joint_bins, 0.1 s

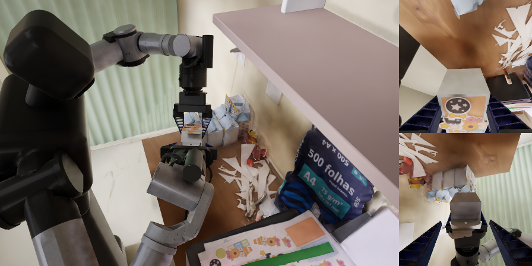R joints -21 -66 -7 -130 -104 61 67, 352 -96 228, 32 78 -54, -93 38 -1, 86. L joints -94 48 -59 -77 118 84 -32, 385 -16 186, -17 -46 -87, 93 -38 1, 62. Camera 189 -627 816, 24 68 -69, 94 -34 0

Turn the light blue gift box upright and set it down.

126 129 132 128 131 127 129 212 128 128 128 128 128 128 128 149
